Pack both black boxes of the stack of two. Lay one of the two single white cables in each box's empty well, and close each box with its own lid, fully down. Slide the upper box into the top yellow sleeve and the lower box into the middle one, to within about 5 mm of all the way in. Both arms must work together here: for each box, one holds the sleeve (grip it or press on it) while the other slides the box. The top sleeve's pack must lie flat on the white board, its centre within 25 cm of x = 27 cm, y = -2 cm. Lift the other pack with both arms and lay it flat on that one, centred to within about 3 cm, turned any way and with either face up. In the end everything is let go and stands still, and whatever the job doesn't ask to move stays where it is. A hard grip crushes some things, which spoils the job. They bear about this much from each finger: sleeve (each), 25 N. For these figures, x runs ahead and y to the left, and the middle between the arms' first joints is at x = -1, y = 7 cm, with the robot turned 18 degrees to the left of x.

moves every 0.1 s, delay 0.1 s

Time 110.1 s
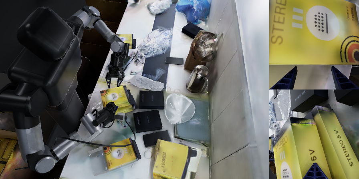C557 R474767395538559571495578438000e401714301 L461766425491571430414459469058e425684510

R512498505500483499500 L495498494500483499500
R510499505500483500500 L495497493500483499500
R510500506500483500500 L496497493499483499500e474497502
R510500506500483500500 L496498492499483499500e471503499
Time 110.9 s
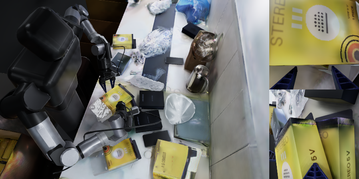C557 R481767398506559581522578441000e428707307 L456766421520572433435458436058e405684510

R505498505500491500500 L501498495500491499500
R504499505500492500500 L501498496500493499500
R502500503500496500500 L502500498500496499500
R500502502 L502502500
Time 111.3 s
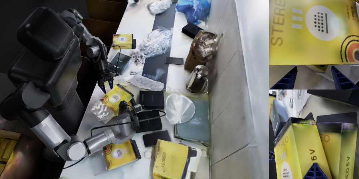C557 R483767399498559581527578443000e433706311 L456767419526572435441459431058e397687507

R499503502 L503503500
R499502502 L502502500
L502501500
R499500502 L502500500
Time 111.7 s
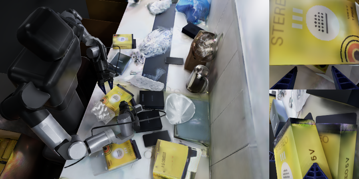C557 R483767399498559581527578443000e434706312 L456767419527572435442458430058e396688506

R499499502 L502500500
L502500500
L502500500
L502500500
L502500500
L502499500
L502499500
L503500500
L503500500
L502499500
R505498496 L496498505
R511497491 L491496510
R521499482499503497500 L501493521504500497507
